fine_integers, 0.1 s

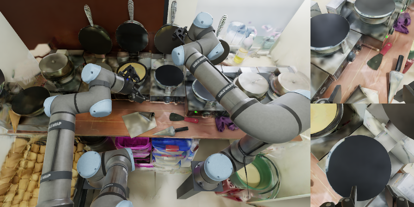R 573 -139 356, 28 19 -94, 73 -68 8, 46. L 326 64 345, 31 -58 -76, -88 -47 0, 88. Camera -200 3 1018, 57 0 -82, 2 -100 2
57292,-13913,35593,-27789,-12217,-5184,4612,32643,6430,34466,22668,-13632,8448,8754

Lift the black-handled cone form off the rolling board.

49379,-16026,27133,-25354,-15070,-3562,4564,32620,6407,34445,22656,-13630,8463,8760
